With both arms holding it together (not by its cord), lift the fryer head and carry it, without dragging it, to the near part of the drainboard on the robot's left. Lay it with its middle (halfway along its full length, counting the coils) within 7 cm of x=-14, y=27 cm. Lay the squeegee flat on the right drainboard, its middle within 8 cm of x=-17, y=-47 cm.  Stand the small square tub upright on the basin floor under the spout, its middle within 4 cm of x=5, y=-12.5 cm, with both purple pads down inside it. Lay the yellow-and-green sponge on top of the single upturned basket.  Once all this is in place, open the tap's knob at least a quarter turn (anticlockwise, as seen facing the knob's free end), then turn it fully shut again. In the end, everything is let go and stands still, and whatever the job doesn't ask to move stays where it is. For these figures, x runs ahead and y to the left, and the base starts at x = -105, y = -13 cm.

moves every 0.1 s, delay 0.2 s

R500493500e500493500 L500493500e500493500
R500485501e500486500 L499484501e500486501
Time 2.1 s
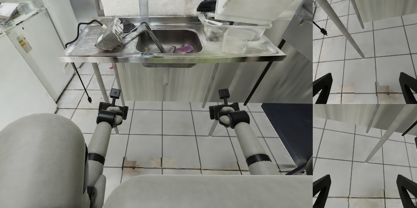C546 R584652387513563576598479500089e574602268 L445652388488563577597522497089e454601269

R499479501e500481500 L499479501e500480501
R499477501e500479500 L499477501e500478501
R499477501e500478500 L498477501e500478501
R499477501e500478500 L498477501e500478501
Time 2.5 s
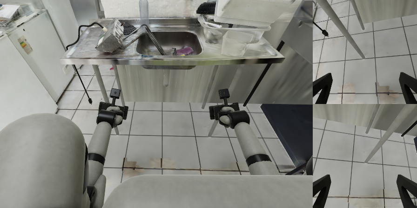C547 R585651385513563576598479500089e574602266 L446651386488563577597522497089e454601267

R500477501e500478500 L499477501e500478501
R500477501e500478500 L500478501e500478501
R500477501e500478500 L500478501e500477501
R499476501e500478500 L500478500e500478501
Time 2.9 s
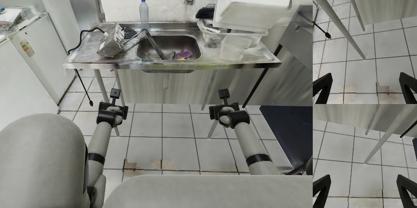C546 R585652385514563576598479499089e573603267 L446652388489563577597522495089e453602269

R499477501e500478500 L499478500e500478500
R499477501e500478500 L499478500e500478501
R499477501e500478500 L500478501e500478501
R500477501e500478500 L500478501e500478501
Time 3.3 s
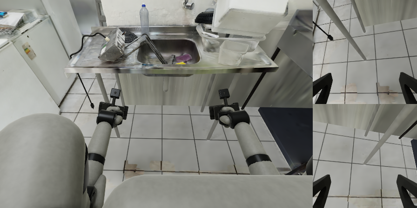C547 R585659385513563576598479500089e574609266 L446659385488563577597522497089e455609266

R500477501e500478500 L499478500e500478501
R500477501e500478500 L499478500e500478500
R500477501e500478500 L500478501e500478501
R499477501e500478500 L500478501e500478501
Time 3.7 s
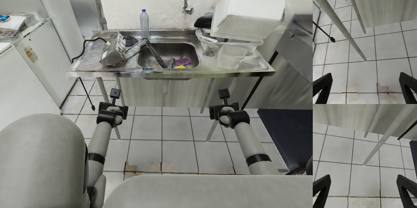C547 R582653384513563576598479500089e571603265 L443652385488563577597522496089e451602266

R499477501e500478500 L500479500e500478500
R500476501e500478500 L499479500e500478500
R500476501e500478500 L499478500e500478500
R500481501e500482500 L500482500e500482500
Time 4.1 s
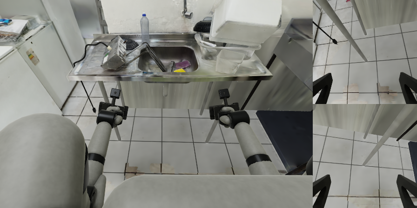C547 R584652386513563576598479500089e573603267 L445652387488563577597522497089e453602268

R499489501e500489500 L500490500e500489501
R500495500e500494500 L499496500e500494501
R500497500e499496500 Le501496501
R500497501e499496501 Le501496501
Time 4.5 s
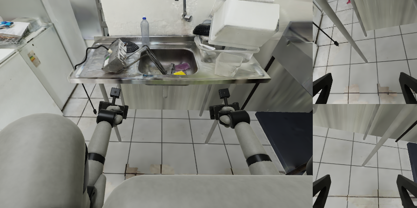C547 R585655385514563576598479500089e575605266 L446654387489563577597522496089e455605267

R500497501e499496501 Le501496501
R500498500
hold
R500497501
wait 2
R505493496500496501460 L512495495501502502500
R508486493499491502460 L524491489502504505500
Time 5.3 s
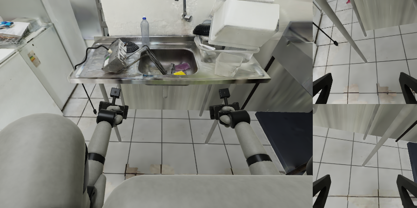C547 R585655385514563576598479500089e576605265 L447654387489563577598522496089e455605266

R515479487498485502460 L540487481503506509500
R521475482497483502480 L546486475503507511500
R525472480497481502495 L551484473504508511500e512510472
R522471480497480503500 L549482473504508512500e515509474
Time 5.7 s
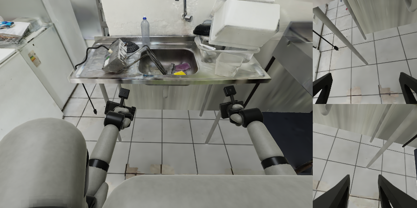C547 R590645381497564577597483518033e587602261 L462648381490559580594531489089e456608261

R522471480497479503500 L551484472504508511500
R520471480497479503500 L555481474505509510500
R521471480497479503500 L550479475505508511500
R520471480497479503500 L548480475505508512500e514503487
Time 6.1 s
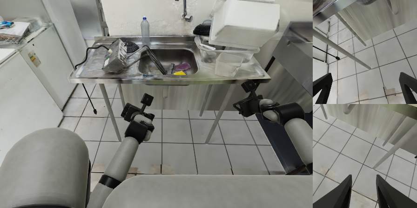C547 R599633374472566570589490545033e602592254 L485641369492551585586547480089e459610252

R520471480497479503500 L549480476505508512500e518503488
R522472479497480503500 L553482475504508510500
R521473480497481503500 L554479476505508510500
R520473481497481503500 L549477479506507511500
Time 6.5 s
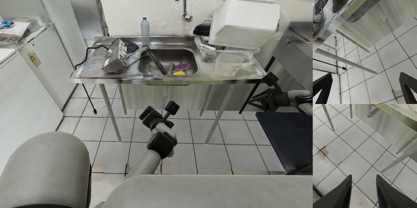C547 R606620366449566556571496570033e612582251 L506635357495546589574562473089e463611249

R515478486497486503500 L550477479505508512500e520500503
R513479492499490501500 L551476479506508512500e524500502
R505487496500494500500e503492503 L531486488503504505500e513498506
R502494499e501497501 L509496497e500497508
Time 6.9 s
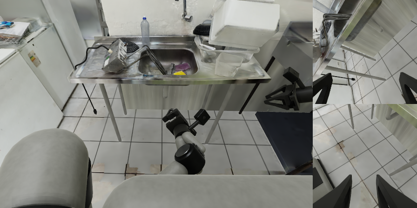C547 R612612360436565541556502583033e616575252 L527625347499538593559575470089e468610251

R500498499 L515489495503502505500
R500498499e500499500 L519490492503503505500e504496512
R500498499 L533487487503506506500
R500498499 L528486490504504507500
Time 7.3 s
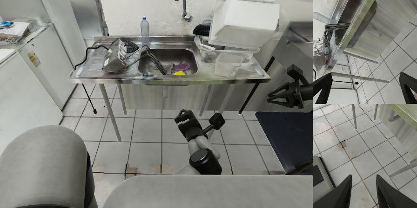C547 R613611360436566541555501584033e617573253 L536624343502537593554578468089e472609254

R501498500 L532483489504505505500
L512490497503501503500
L503493501
L500495502
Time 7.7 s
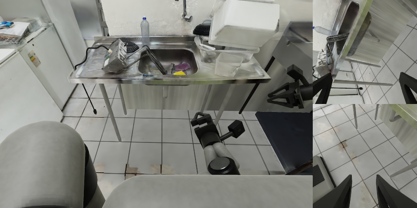C547 R613611360436565540554502584033e617573253 L545621338504534594546583468089e475608258

L500495502
L500496502
L500496502
L500497501
L500497501
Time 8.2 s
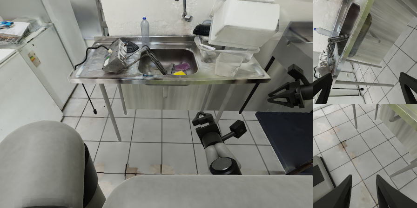C547 R613610360436565540554502584033e617573253 L545620338503534594546583469089e476608258

L500498501
hold
hold
hold
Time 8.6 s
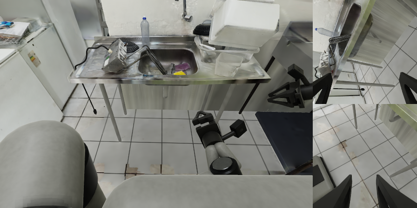C547 R613610360436565540554502584033e617573254 L545620339503533594546583469089e476608259

B503500506
B507500511
B510499516
B512499518
B513499519
B513498519
B513498519
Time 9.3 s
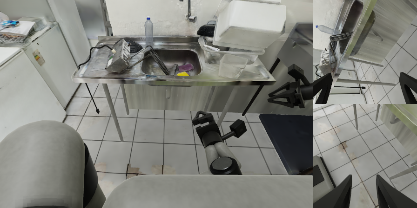C547 R612610362436565540554502584033e617573255 L544620340502533594547583470089e476608259

B513498519
B513498519
B513498519
B513498519
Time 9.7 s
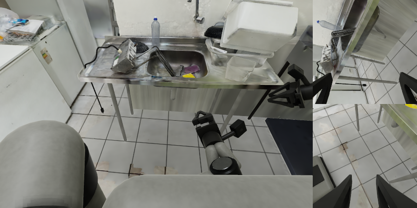C547 R610610360435565539553502585033e616573253 L543620338501533594547583470089e475608256

B513498519
B513498519
B513498519
B512498519
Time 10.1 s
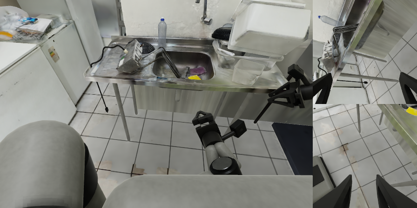C548 R612612360436565540554502584033e617575253 L545621339503533594546583469089e475610258

B512498519
B512498519
B513498519
B513498519
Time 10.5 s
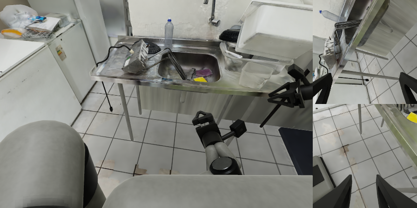C546 R612609365435565539553502585033e618572258 L545618343502533594547583470089e477607261

B513498519
B513498519
B513499519
B513499519
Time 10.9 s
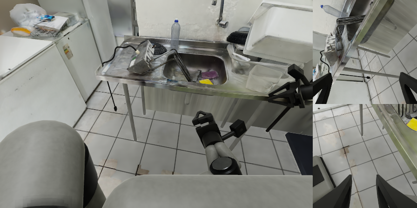C547 R608611364436565540555502584033e611574257 L540620343504533594546583469089e470609263

B513499519
B513499518
B513500518
B513500519
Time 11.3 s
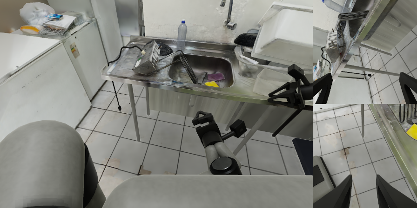C547 R612610365435565539553502585033e618572258 L545619343501533594547583470089e477607261

B514500519
B514500519
B514500519
B513500519
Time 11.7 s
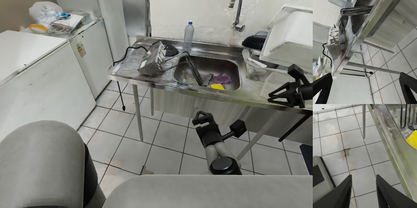C546 R612608362435565539553502585033e617570255 L544617340502533594547583470089e476605259

B513500519
B513500519
B513500519
B514499519
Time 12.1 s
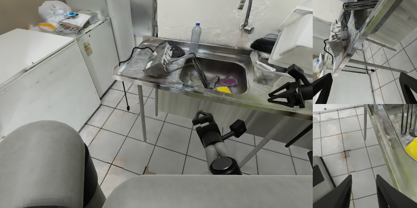C546 R608608363435565539553502585033e614570256 L541617341502533594547583470089e472605260

B513499519
B513499518
B513500518
B514500518
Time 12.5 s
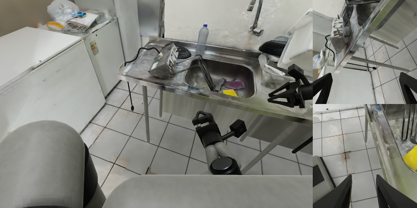C546 R613609366435565539552502585033e619572259 L546619343501533594547583470089e478607261

B514500519
B514500519
B514500519
B513500519
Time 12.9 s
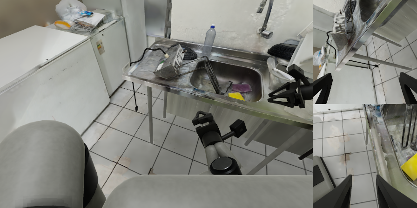C545 R611608365435565539553502585033e617571258 L544618343502533594547583470089e476606261

B513500519
B513499519
B513499519
B514499519
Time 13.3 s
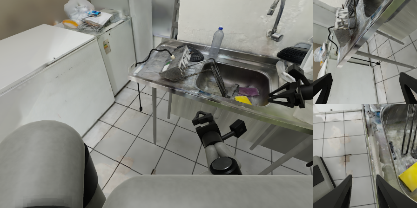C547 R610610363435565539553502585033e617573256 L543619340501533594547583470089e475607259

B514500519
B514500519
B513500519
B513499519
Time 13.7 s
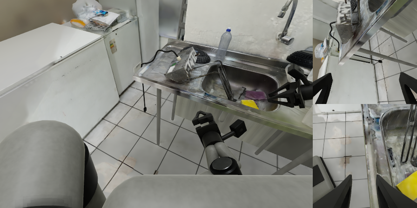C547 R612609363435565539552502585033e619572256 L545618340501533594547583470089e478607258

B513499519
B513499519
B514500518
B515498514
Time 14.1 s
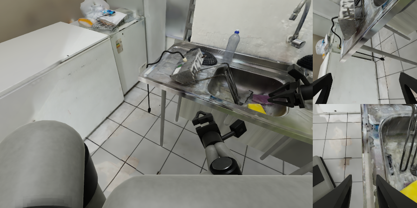C547 R613609359435565539553502585033e619572252 L545618337502533594547583470089e477606256

B516496510
B517494507
B518493505
B518493505
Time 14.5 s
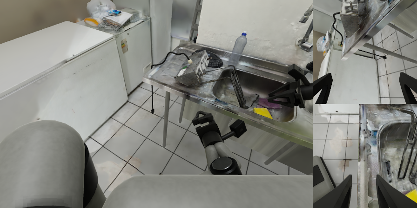C547 R612610363435565539553502585033e618573256 L545619341501533594547583470089e477608259

B518493505
B518493505
B518493505
B518493505
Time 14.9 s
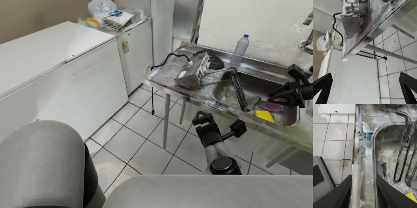C547 R612610359435565539553502585033e618573252 L545619337502533594547583470089e477608256

B518493504
B518493505
B518493505
B518493505
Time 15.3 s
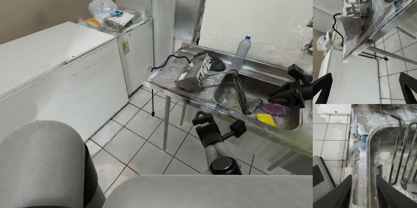C547 R611606362436565540553502584033e616568255 L543615340502533594547583470089e475603259

B518493505
B518493504
B518493504
B518493505
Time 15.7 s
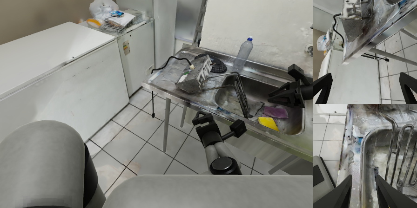C547 R615608361436565541555502584033e619571254 L547617340504533594546583469089e478606260

B518493505
B518493505
B518493505
B518493504
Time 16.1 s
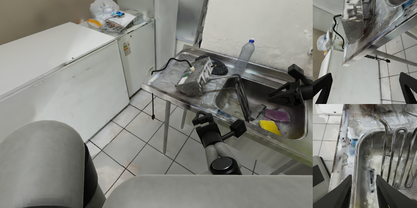C546 R613607363435565540553502584033e619570255 L546617341502533594547583470089e477605260

B518493504
B518493505
B518493505
B518493505
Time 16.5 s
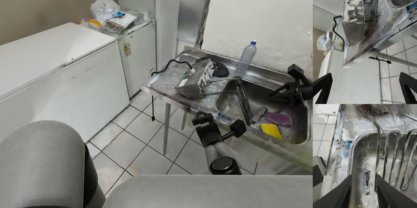C546 R613608359436565540554502584033e618571252 L545617337502533594546583470089e476606256

B518493505
B518493505
B518493504
B518493504
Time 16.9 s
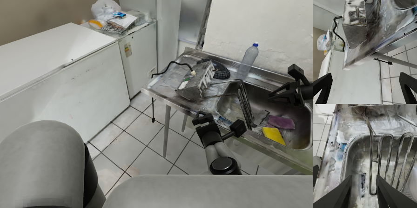C546 R610610362436565540554502584033e614573255 L542619341503533594546583469089e473608260

B518492505
B518492505
B518492505
B518493505
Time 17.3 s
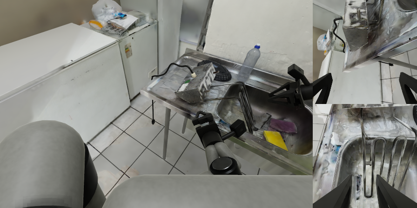C547 R613608362436565540554502584033e617571255 L545617341503533594546583469089e476606260

B518493504
B518493504
B518493505
B518493505
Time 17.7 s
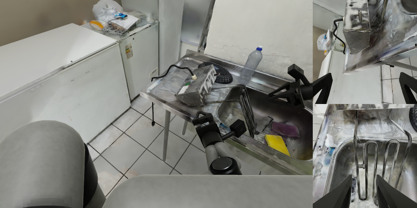C547 R615611358435565539553502585033e620574251 L547620336502533594547583470089e479608255

B518493505
B518493505
B518493505
B518493505
